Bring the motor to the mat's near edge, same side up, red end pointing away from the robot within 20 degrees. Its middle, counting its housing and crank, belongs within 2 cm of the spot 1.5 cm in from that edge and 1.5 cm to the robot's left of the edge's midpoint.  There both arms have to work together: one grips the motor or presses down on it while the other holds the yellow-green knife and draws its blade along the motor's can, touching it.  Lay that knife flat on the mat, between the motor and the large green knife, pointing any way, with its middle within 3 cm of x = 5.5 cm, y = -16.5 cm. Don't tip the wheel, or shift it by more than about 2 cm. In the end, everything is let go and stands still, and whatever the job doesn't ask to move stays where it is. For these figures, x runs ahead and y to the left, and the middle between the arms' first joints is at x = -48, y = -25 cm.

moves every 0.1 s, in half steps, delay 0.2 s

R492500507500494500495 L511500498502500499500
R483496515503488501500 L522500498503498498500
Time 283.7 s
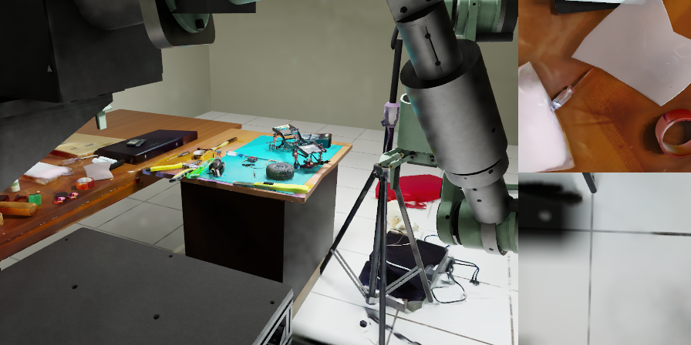C520 R579585445509597524591502458077e571566381 L384579543503600502588498453077e348557512

R469494526503478501494 L541502494508496498493
R458492539504468502500 L558502491510496497493e511500498
R443490553507458503495e511488526 L577504489511494496492e520498498
R433490559505452501500e512486532 L588504487516494495500
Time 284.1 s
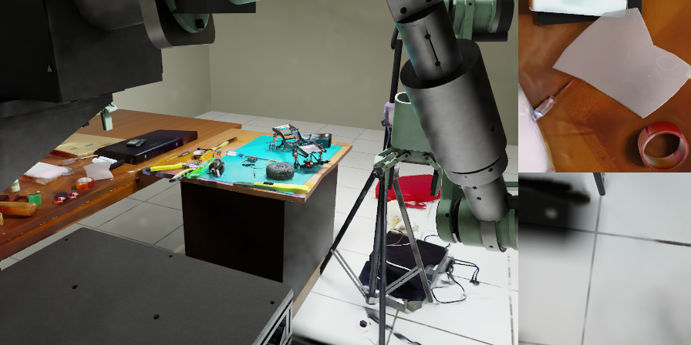C520 R575584448505596526595503470071e571565383 L390579541504600506590499455073e351557510

R425488566505446501495 L600504484519494493500
R418486573507440503500 L609504484519492493500
R412484576509436504494 L616504484519490493494
R408484581509434504500 L621506481522492494494
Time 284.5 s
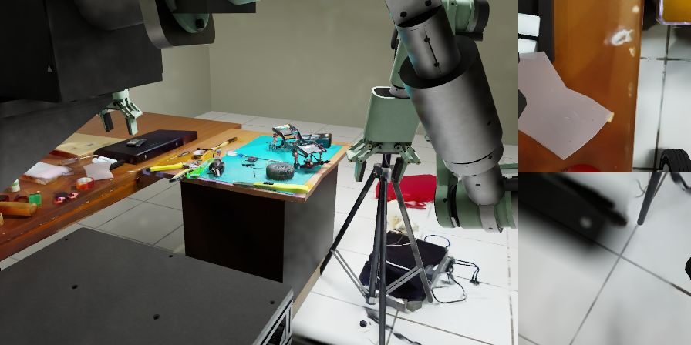C520 R560583461493595529599505509065e572563390 L409581539507598519592501461069e359558507

R408484581508434502495 L623506480522492494493
R409482578507434503500 L621504481521490492500
R411482577508438505495 L617504481521492492500
R414482575509440504500 L613504482520492495500e561478489
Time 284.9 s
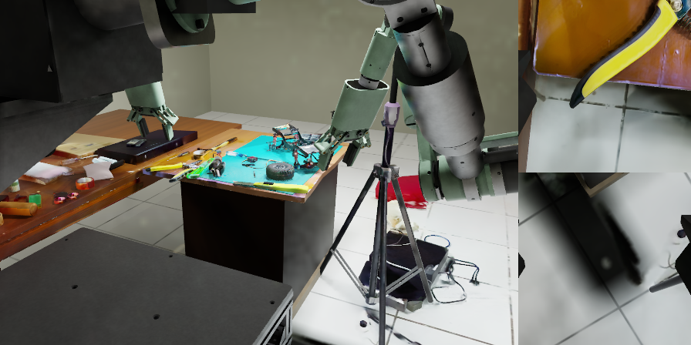C520 R540581478476593526582505558059e570558404 L435582535510593535595501470062e374558501

R422484568507444503494 L604502482519492496495e557472498
R428484562505450501500 L595502487517494497495
R440486552505458501495 L582500488514496496494
R448486545504464502500 L568500489511496496500
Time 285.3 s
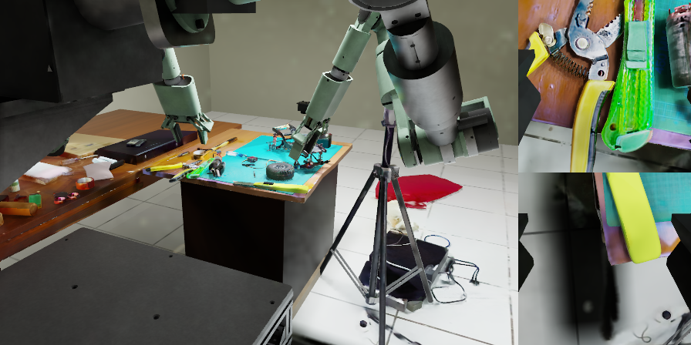C520 R523579493463592517548503588052e565550419 L458583531510586549597501477058e386554497

R463490532503476501495 L545500494508496498495e526474512
R475490520503484501500 L528498497506498499500e515472526
R489492509501492502500 L513498502
R497494502 L504498502
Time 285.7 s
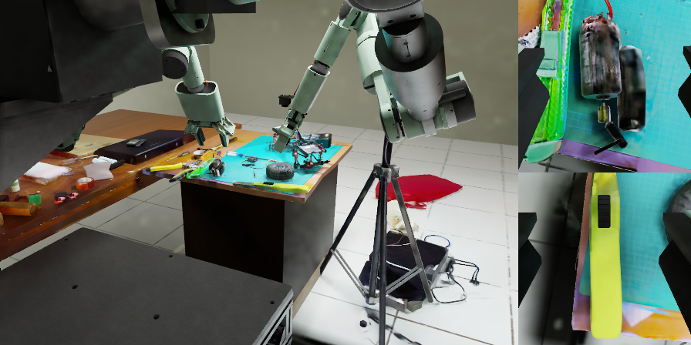C520 R514577501459591510526501596047e561543429 L471584528511582556598500480052e395550495

R498496501
R497496502
R497496502
R498496501
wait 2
R500510500 L501506495
R503524501 L500512488
R503540501502502499500 L499522482499502498494
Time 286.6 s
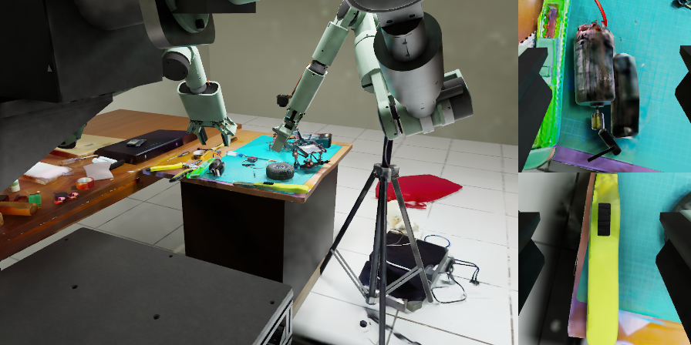C520 R513577501459591509524501597046e560543430 L472584528511581557598500480051e395549496

R503556498 L498530478499502498494e488500512
R503560498 L498532480500502500493e490494518
R502556499 L498530489
R501546497 L500534493
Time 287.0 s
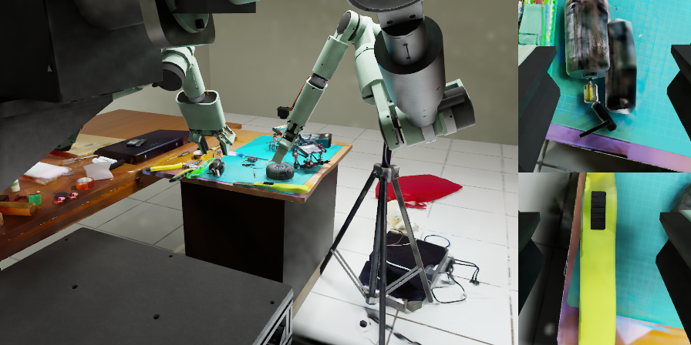C520 R513586502459591511525500597046e560546426 L472589524513582556598499479045e394550496

R501540497 L499536498
R500534500 L499534503e492496514
R500528500e487514489 L499530503e495490519
R500522500e488512491 L499520503
